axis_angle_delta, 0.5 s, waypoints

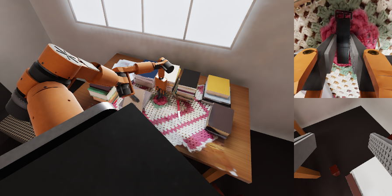R 620 -397 123, 75 0 -66, 1 -100 0, 73. L 586 554 43, 7 1 -100, 14 -99 0, 19. Base. Head 50 49. Camera 31 46 868, 42 51 -76, 77 -63 0

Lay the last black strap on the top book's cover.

right position: 0.0 0.0 0.0
left position: -0.2 -0.3 0.8; rotation: -0.27 -0.01 0.96 1.0; gripper: 0.0
base: 0.0 0.0 0.0
